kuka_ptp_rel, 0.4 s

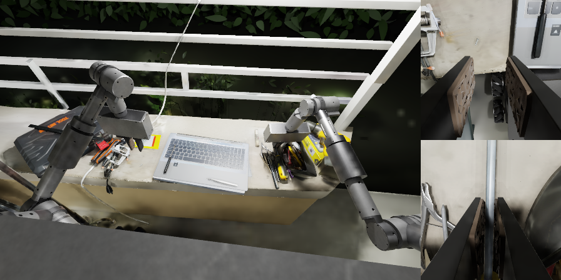R joints 133 -105 -79 -63 4 84 5, 649 -217 21, 25 5 -97, 15 -99 -1, 7. L joints 57 109 -85 -101 -11 125 -29, 480 319 150, 0 0 -100, -6 -100 0, 24. Torso joints 28. Base. Head 7 51. Camera 85 9 722, 62 7 -78, 12 -99 0

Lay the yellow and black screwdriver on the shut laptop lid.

R: PTP_REL {A1 1.50, A2 0.04, A3 0.02, A4 -4.63, A5 -0.04, A6 6.88, A7 0.26}
R: GRIP(0.0)
L: GRIP(24.4)
